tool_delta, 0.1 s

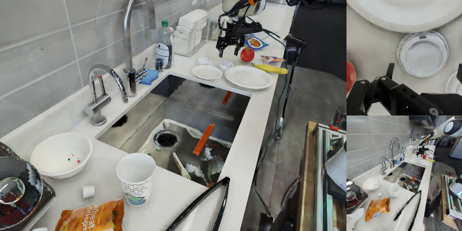R 311 467 1122, 1 100 0, -93 1 -37, 89. Camera 695, 3 61 79, 100 -6 0

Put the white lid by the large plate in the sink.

R500500502500500500500
